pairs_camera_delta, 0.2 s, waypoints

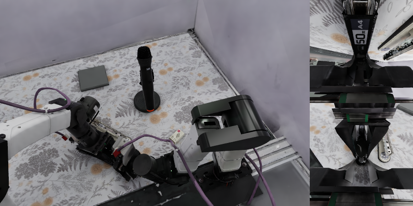R -125 206 723, -84 -13 53, 44 -74 51, 41. L -148 184 711, 33 67 67, 44 -73 52, 28. Camera 729, -1 -58 -82

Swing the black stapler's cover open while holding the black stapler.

R: position x=+0 y=+0 z=+0 grip=-41 | L: position x=-2 y=+0 z=-2 rotation rx=-0.5 ry=-0.7 rz=+0.5 grip=-6
